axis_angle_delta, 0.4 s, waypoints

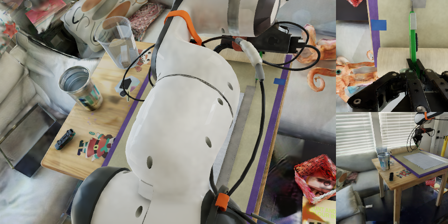R 734 -211 95, 18 -8 -98, 24 97 -4, 8. Camera 151 -179 724, 51 26 -82, 13 -97 -22

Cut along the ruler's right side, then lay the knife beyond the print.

position: 0.1 -0.2 1.2; rotation: -0.97 0.25 0.02 0.5; gripper: 0.0
